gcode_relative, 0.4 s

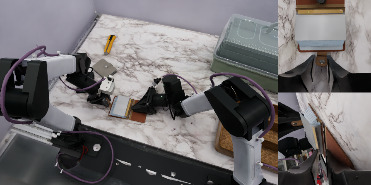R 208 127 17, -7 91 -41, 1 -41 -91, 12. L 190 245 39, 5 -74 -67, -100 -7 1, 20. Camera -119 0 714, 49 16 -85, 30 -95 -1

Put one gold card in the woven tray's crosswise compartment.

T1 G91 G1 X0.4 Y1.1 Z-0.5 A-0.2 B-0.1 C-0.1 S12.0
T2 G91 G1 X-0.3 Y0.2 Z0.3 A0.0 B0.0 C0.0 S11.5
